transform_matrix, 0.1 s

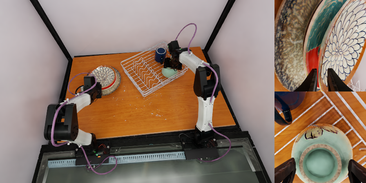R 504 -226 94, 42 -5 -91, -20 -98 -3, 68. L 375 282 77, 69 -4 -72, 72 -3 69, 12. Camera -161 36 883, 52 -1 -86, -6 -100 -3
right matrix: 0.887 -0.197 0.418 0.504 -0.192 -0.980 -0.054 -0.226 0.421 -0.032 -0.907 0.094; gripper: 0.068
left matrix: 0.049 0.719 0.694 0.375 0.999 -0.033 -0.037 0.282 -0.004 0.694 -0.719 0.077; gripper: 0.012

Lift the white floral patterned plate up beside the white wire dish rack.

right matrix: 0.889 -0.198 0.413 0.506 -0.193 -0.980 -0.054 -0.225 0.415 -0.032 -0.909 0.093
left matrix: 0.049 0.720 0.693 0.375 0.999 -0.033 -0.037 0.282 -0.004 0.694 -0.720 0.077
